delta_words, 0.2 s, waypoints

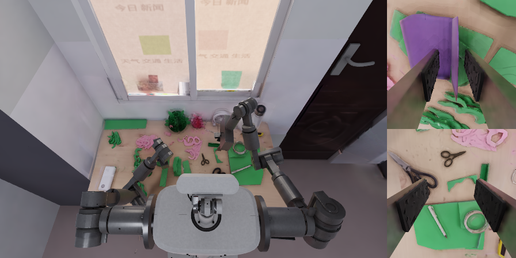R 116 1064 585, -21 98 0, 6 1 100, 53. L -226 1238 584, -7 98 20, 32 21 -92, 28. Camera 1276, -2 84 55, 100 3 0

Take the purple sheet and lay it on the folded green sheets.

R right 0 tipaway 1 tipright 1 close 1 L right 0 tipaway 0 open 1
